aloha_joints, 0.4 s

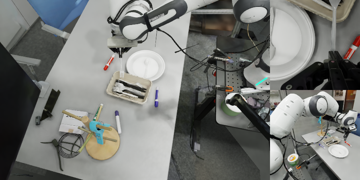R joints 12 49 -11 -76 17 126 67, 749 63 108, 3 11 -99, 96 28 6, 6. Camera 536 660 893, 10 -45 -89, -98 -21 -1
[0.201, 0.860, -0.199, -1.331, 0.305, 2.200, 1.176, 0.07]

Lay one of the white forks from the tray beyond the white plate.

[0.166, 0.985, -0.290, -1.204, 0.404, 2.153, 1.598, 0.00]
